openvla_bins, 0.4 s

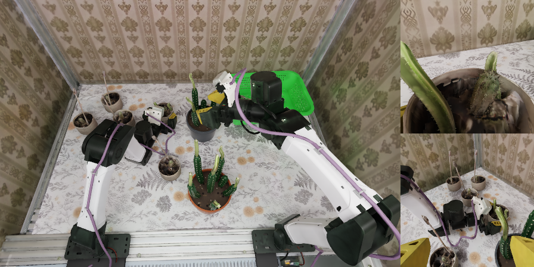R 17 -82 646, -85 -18 50, 48 -67 57, 69. L -162 -93 998, 30 -75 59, 95 27 -15, 83. Camera 840, 2 -54 -84

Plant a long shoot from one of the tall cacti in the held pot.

128 128 128 128 128 128 191 128 129 129 126 128 128 255
